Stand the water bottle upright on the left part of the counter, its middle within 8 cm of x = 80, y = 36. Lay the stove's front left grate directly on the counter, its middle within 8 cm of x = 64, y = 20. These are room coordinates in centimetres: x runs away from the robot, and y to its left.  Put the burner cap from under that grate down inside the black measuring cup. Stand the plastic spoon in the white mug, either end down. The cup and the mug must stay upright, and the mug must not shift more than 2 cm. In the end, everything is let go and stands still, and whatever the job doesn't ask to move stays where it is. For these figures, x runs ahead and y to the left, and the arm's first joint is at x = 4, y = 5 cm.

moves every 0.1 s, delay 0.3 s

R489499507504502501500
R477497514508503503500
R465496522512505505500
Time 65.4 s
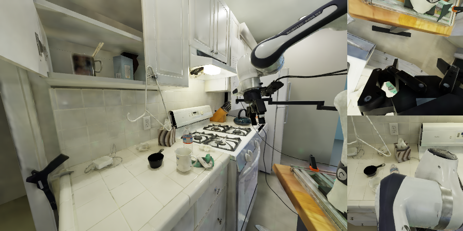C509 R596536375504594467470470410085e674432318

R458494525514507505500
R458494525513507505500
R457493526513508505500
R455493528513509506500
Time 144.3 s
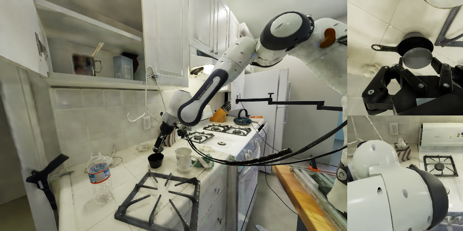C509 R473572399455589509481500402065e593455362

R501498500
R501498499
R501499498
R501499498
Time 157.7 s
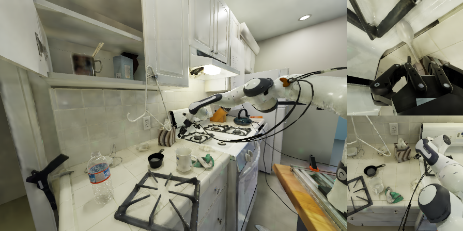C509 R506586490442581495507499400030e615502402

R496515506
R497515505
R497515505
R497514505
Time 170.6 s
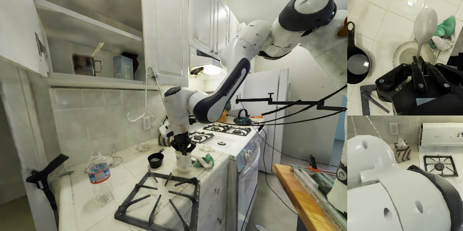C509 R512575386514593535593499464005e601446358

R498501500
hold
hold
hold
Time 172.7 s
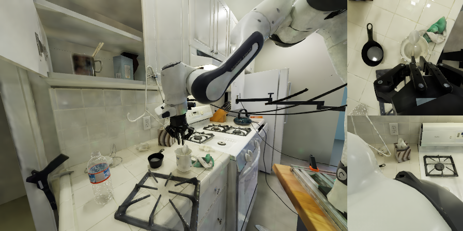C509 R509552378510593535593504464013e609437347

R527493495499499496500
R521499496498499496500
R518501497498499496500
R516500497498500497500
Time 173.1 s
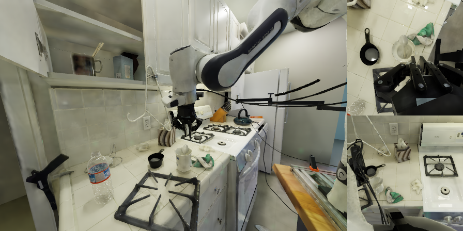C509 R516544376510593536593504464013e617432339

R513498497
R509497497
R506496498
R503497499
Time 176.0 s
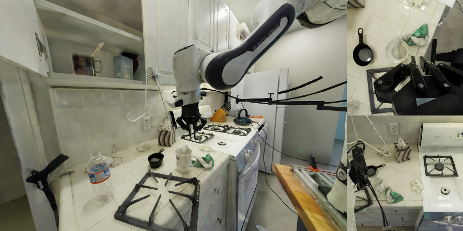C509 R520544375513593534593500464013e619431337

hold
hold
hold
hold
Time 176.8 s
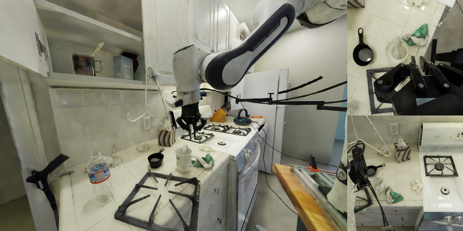C509 R520544375513593534593500464013e619431337

done
